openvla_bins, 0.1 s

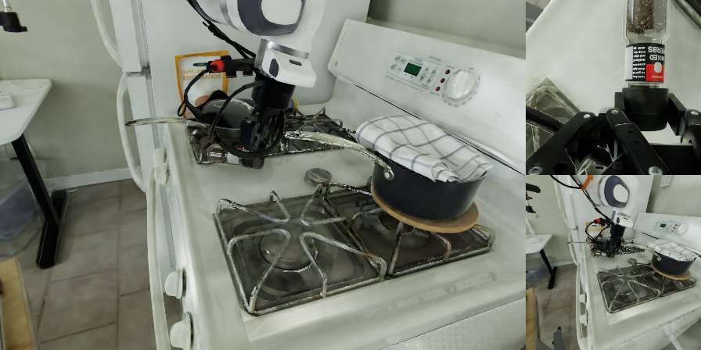R -20 -36 622, -27 85 45, 45 -30 84, 42. Camera 366, 5 -84 -54

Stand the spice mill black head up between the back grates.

133 126 127 128 128 118 4
